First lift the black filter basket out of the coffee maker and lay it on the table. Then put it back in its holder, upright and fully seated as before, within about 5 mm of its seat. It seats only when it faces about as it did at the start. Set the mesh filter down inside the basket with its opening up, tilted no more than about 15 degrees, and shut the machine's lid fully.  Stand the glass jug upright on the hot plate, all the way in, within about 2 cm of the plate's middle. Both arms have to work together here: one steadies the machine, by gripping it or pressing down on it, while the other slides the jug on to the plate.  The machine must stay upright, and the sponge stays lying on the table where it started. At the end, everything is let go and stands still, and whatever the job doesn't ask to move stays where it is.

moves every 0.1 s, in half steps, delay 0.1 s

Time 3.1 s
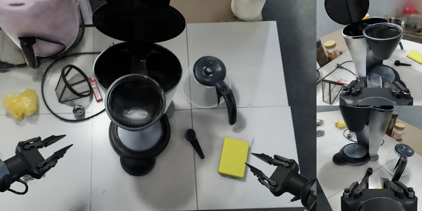C570 R554763307444562554558483579030e633708182 L446750318565553555562507422030e365712197

R466478512501480494500 L530466536498514510500e465400588
R459468516502476492500 L534454546500516515500e470370604
R472478513503484495500 L517476529500508508500
R470478513503484497500 L521478530496506509500
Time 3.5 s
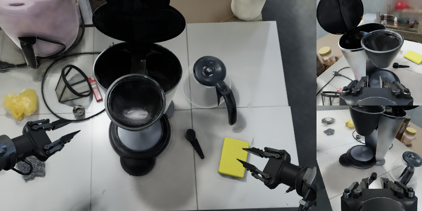C570 R548760309440564548548481586030e637705192 L452743324566557549554509417030e361696211

R464474513501480494500 L529472538491506512500
R456466518502474492500 L537460551494508517500
R472478513503482497500 L518476534498504510500e520406561
R469478515503482495500 L522484536493500513500e535394567
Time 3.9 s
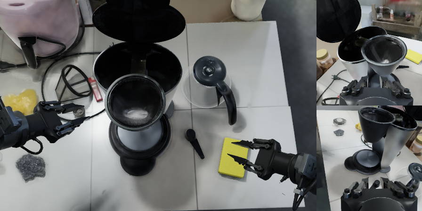C570 R542755311436566540536479591030e640702204 L459738331563564543550509414030e363677228

R459472514502478492500 L528490546485496519500
R455468515504476493500 L534480552487498519500
R450466518504472493500 L532492552483494518500
R444464519502468490500 L533502556479488519500e600398595
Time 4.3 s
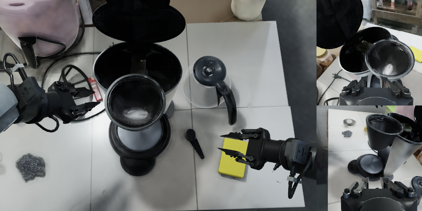C570 R535750313433568531521476595030e641697218 L465735339555575537550505414030e373657243

R459472516502478492500 L525500541486492513500e585414563
R454474517504476493500 L514510541486490515500
R444470517502468490500 L523520547477484517500
R459476514502478492500 L524512535486490513500e588454553
